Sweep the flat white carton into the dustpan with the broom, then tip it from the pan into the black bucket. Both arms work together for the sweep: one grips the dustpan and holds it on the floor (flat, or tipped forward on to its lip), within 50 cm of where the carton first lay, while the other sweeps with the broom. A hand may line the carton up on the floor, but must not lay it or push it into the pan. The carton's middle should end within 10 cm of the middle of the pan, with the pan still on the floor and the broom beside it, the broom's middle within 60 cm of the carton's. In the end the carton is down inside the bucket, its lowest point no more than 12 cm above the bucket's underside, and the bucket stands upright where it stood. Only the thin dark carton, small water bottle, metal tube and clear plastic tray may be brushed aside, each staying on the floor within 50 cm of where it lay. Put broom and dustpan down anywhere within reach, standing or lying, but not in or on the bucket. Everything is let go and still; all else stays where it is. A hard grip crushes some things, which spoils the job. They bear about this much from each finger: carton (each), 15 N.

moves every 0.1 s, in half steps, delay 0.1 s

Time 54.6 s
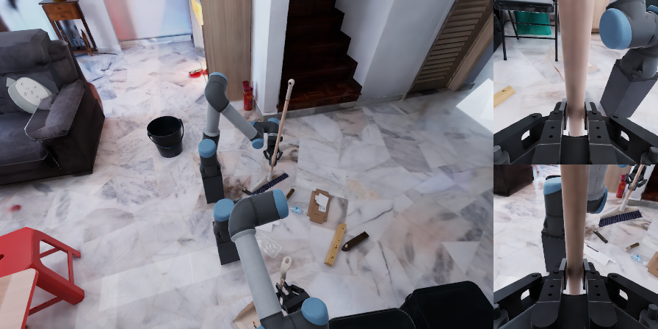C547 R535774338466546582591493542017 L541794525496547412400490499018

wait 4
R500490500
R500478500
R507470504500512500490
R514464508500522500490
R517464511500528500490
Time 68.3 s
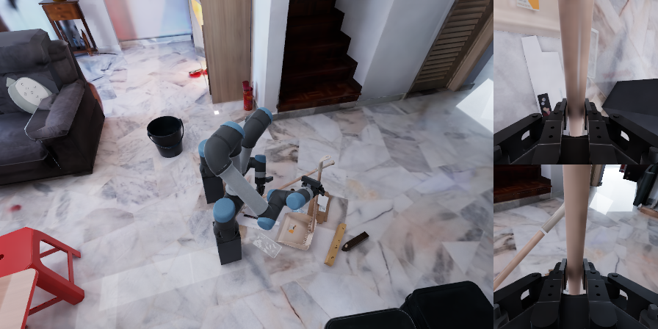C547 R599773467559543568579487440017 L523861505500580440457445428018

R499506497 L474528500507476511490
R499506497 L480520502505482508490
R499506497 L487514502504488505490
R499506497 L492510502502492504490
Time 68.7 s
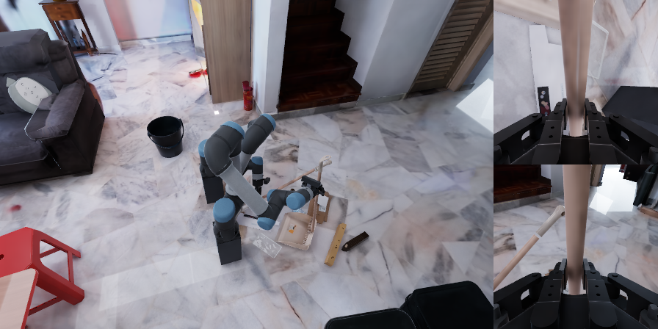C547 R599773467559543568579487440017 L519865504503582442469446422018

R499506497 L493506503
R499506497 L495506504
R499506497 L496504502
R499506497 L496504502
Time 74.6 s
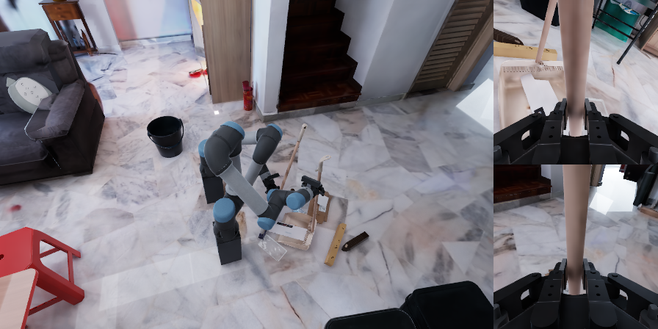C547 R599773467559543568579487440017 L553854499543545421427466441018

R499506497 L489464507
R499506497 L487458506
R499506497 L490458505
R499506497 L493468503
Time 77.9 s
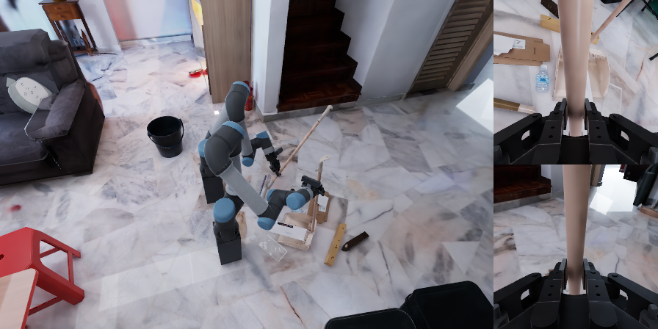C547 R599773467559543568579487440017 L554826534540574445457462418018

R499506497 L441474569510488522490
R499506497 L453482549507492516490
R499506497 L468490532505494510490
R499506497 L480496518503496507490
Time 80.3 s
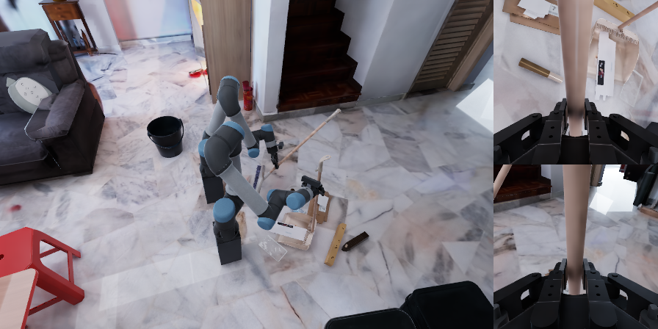C547 R599773467559543568579487440017 L556834557526586457477462410018

R499506497 L565652672506480548490
R499506497 L547670694502480553490
R499506497 L532640658502484543490
R499506497 L516662684497482550490
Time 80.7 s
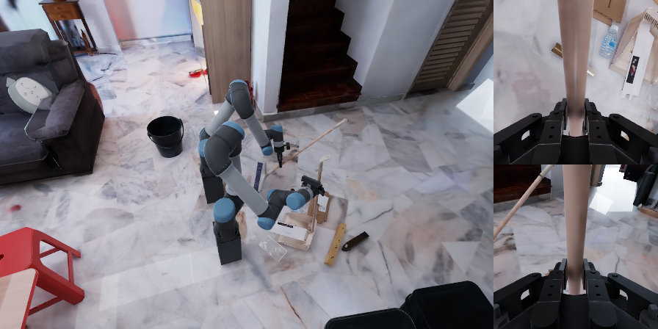C547 R599773467559543568579487440017 L564852577511591461493462408018

R499506497 L491678701494480555490
R499506497 L486646663494484543490
R499506497 L464662680491482549490
R499506497 L440670684486482550490
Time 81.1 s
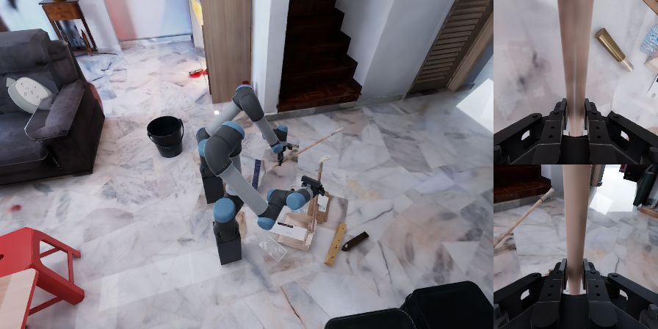C547 R599773467559543568579487440017 L565871599495592460508460409018

R499506497 L446636645488486539490
R499506497 L425644651484484542490
R499506497 L411644645481484542490
R499506497 L396644642478484543490
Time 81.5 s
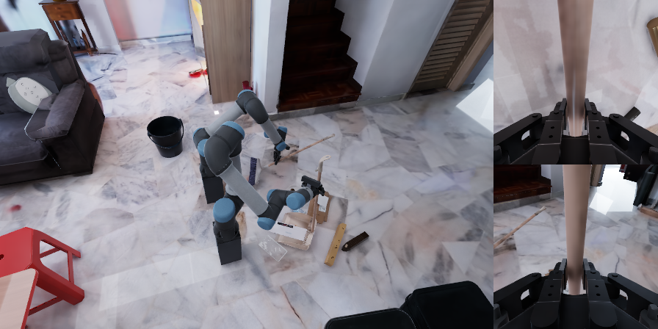C547 R599773467559543568579487440017 L559888619482587454522458412018

R499506497 L390636629478484540490
R499506497 L399614607479488534490
R499506497 L418586576484490526490
R499506497 L445558548489494517490
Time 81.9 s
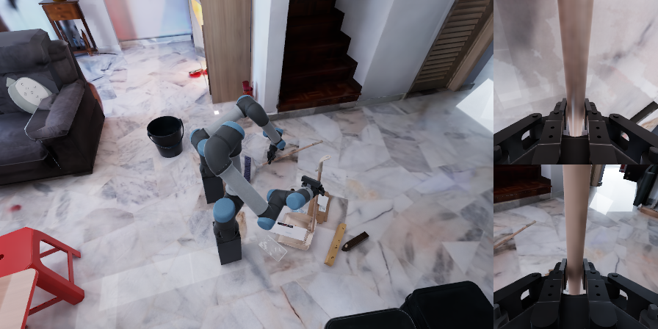C547 R599773467559543568579487440017 L547904634472579446535456417018

R499506497 L467536527494496510490
R499506497 L483520513497498505490
R499506497 L490512505
R499506497 L494508501
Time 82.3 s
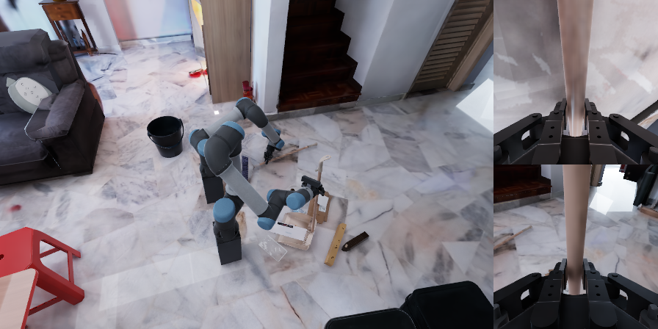C547 R599773467559543568579487440017 L542909639469576442539455420018

R499506497 L496506500
R499506497 L497506501
R499506497
R499506497
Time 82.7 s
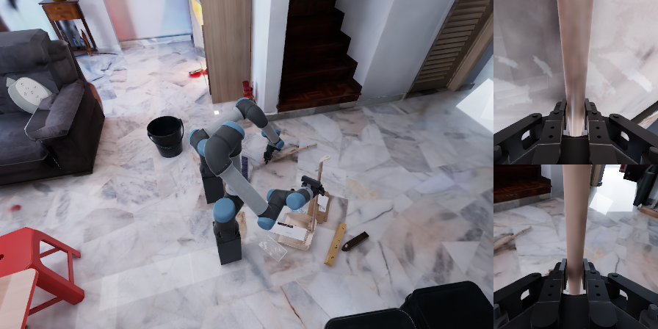C547 R599773467559543568579487440017 L541909639469575442539455420018

R499506497
R499506497
R499506497
R499506497
R499506497
R499506497 L500500500500500500525
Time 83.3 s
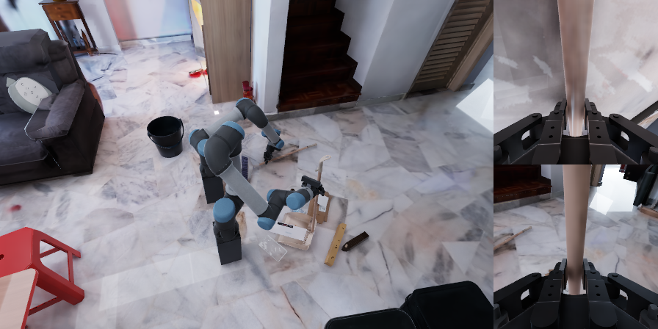C547 R599773467559543568579487440017 L541909639469575442539455420018

R499506497 L500498500500500500525
R499506497 L500496500500500500537
R499506497 L500494500500500500537
R499506497 L500492500500500500537
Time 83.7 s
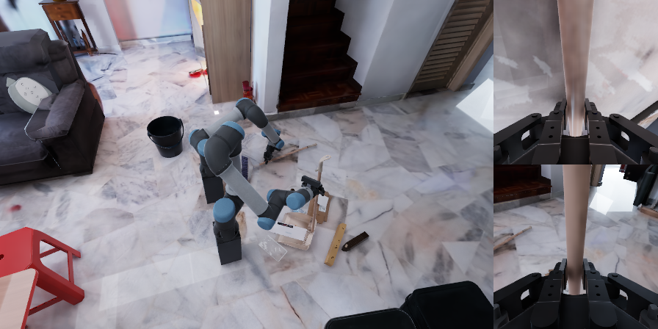C547 R599773467559543568579487440017 L541909639469575442539455420026

R499506497 L500490500500500500522
R499506497 L500478500500500500507
R499506497 L502466501
R499506497 L502468501
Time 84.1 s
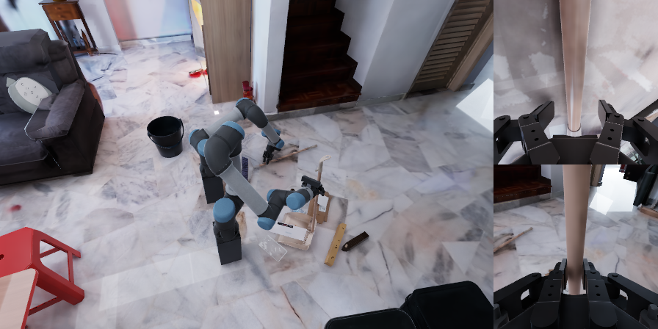C547 R599773467559543568579487440017 L541909639468575442539455420055

R499506497 L502474501
R499506497 L502480501
R499506497 L502486501
R499506497 L502490501
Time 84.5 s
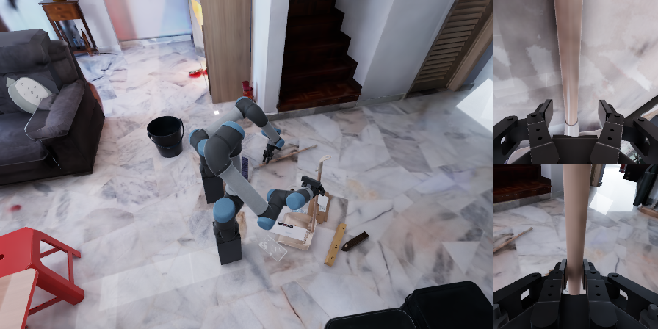C547 R599773467559543568579487440017 L541906639468575442539455420055

R499506497 L502494501
R499506497
R499506497
R499506497
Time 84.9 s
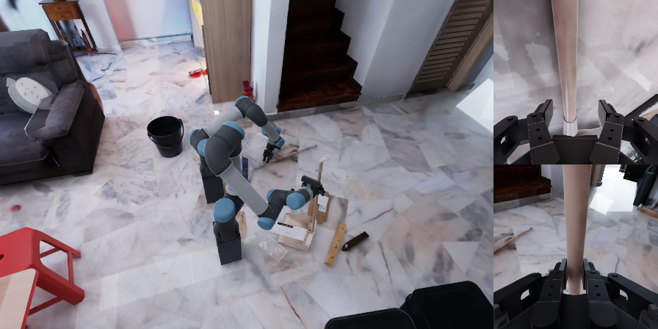C547 R599773467559543568579487440017 L541905639468575442539455420055

R499506497
R499506497
R499506497
R499506497
R499506497 L504500498501502498500
R499506497 L515496495505504496500
R499506497 L530486490511508493500
R499506497 L551472482519512488500
R499506497 L573456472528516482500
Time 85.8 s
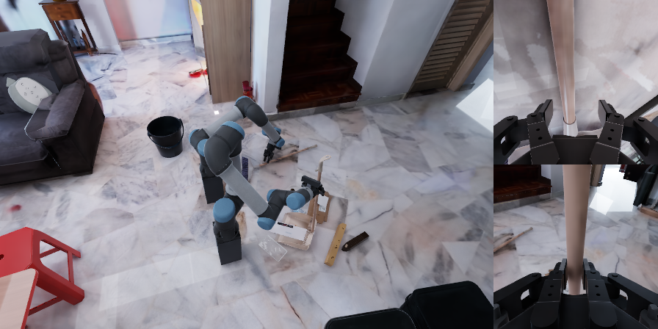C547 R599773467559543568579487440017 L542905639469576443538455419055

R499506497 L596438463534518476500
R499506497 L615422451541522469500
R499506497 L632402438545524462500
R499506497 L646384423549524455500
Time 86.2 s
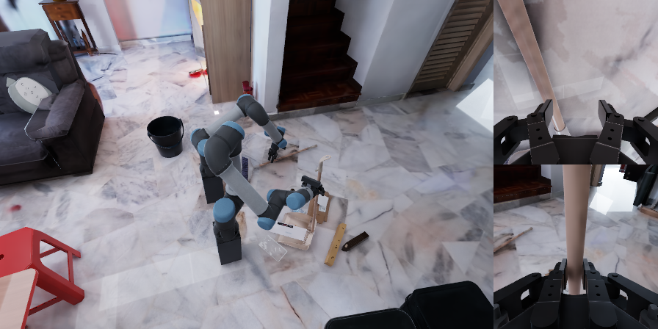C547 R599773467559543568579487440017 L553899635472586457527464411055

R499506497 L655362405553524448500
R499506497 L660342389553524441500
R499506497 L658322370552522435500
R499506497 L619356395539518449500
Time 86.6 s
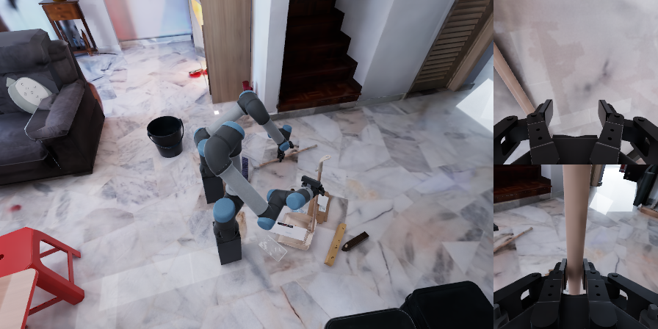C547 R599773467559543568579487440017 L571884625488597479512480403055

R499506497 L611342381536516445500
R499506497 L602326368533514438500
R499506497 L600300346531514430500
R499506497 L576336373524510442500
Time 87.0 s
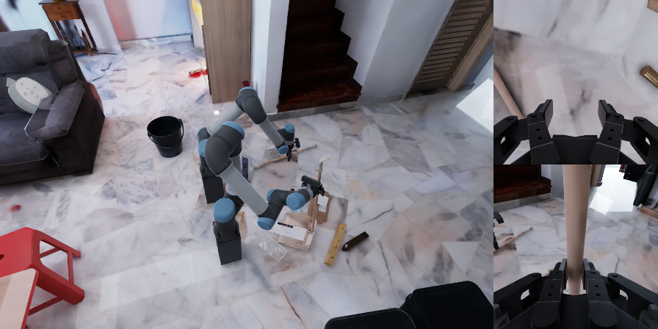C547 R599773467559543568579487440017 L586865611511599495501495400055

R499506497 L565320361520510437500
R499506497 L548306353517508435500
R499506497 L534286338514508428500
R499506497 L522326370510506442500
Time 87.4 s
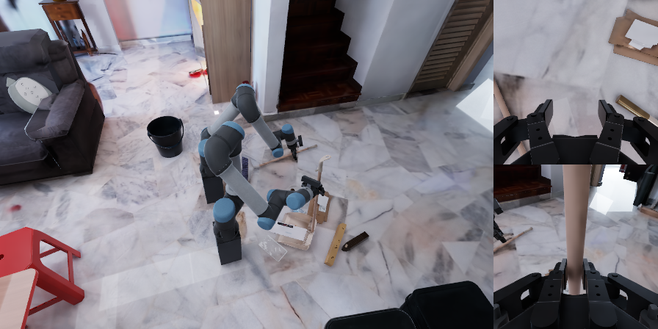C547 R599773467559543568579487440017 L594846597533594503497504400055

R499506497 L506320368505506439500
R499506497 L491318370500506439500
R499506497 L476308368497506437500
R499506497 L463306369493506435500
